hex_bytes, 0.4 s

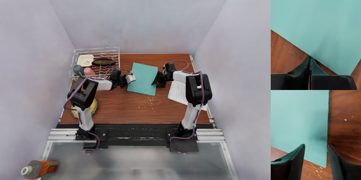R 169 827 506, -46 83 32, 83 53 -18, 45. L -63 827 521, 63 63 46, 36 29 -89, 0. Camera 854, 0 88 48, 100 0 0

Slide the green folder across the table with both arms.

83677C7C3A7E7FF83E7B0805803803800800800FFF
